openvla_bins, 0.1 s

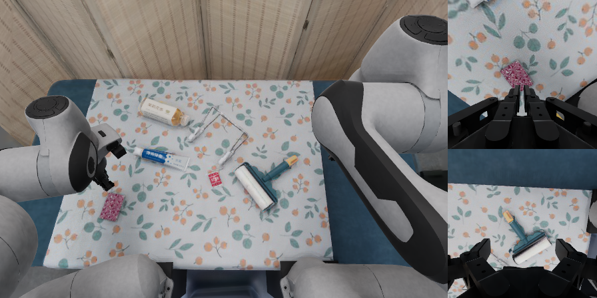R 254 -22 629, -1 39 92, 1 92 -39, 85. L -335 98 738, -8 53 84, 73 61 -32, 7. Camera 884, -1 -39 -92

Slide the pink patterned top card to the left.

128 128 128 128 128 128 255 123 136 135 126 120 116 22
